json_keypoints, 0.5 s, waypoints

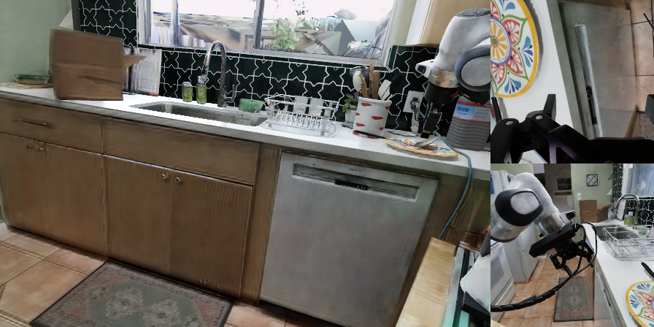R 257 -321 124, 11 -45 -88, -17 87 -47, 89. Camera 124 737 256, 60 -74 -32, -75 -65 10
{"arm": {"points": [243.6, -266.6, 230.6, 266.6, -368.0, 149.8, 248.1, -273.7, 99.1]}}

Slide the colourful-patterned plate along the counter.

{"arm": {"points": [228.6, -344.5, 177.5, 271.9, -457.8, 126.1, 243.8, -383.2, 52.5]}}
